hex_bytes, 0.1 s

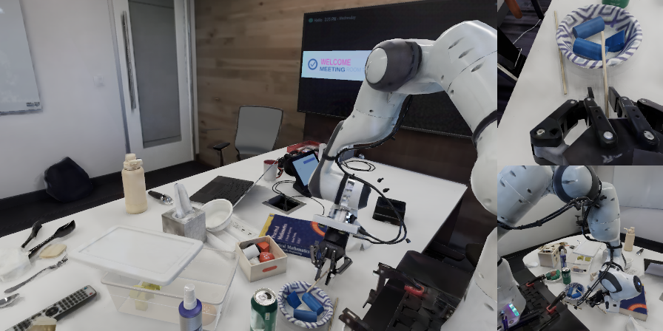R 246 616 693, -37 73 -58, -81 6 59, 28. Camera 646, 1 34 94, 100 -3 0

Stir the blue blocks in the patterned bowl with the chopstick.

80080080080B7F97FEADC
